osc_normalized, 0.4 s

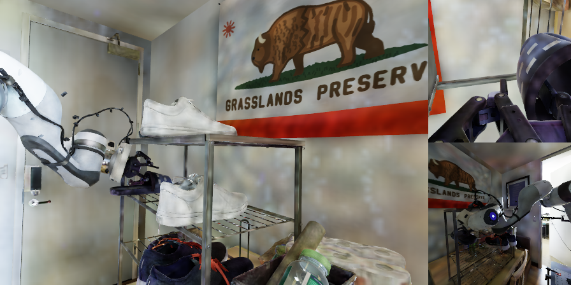R 715 388 493, 96 -7 -26, -26 2 -96, 41. Camera 276 -504 605, 64 76 2, 76 -64 3

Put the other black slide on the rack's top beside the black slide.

[-0.002, -0.001, 0.000, 0.000, 0.000, 0.000, 0.06]
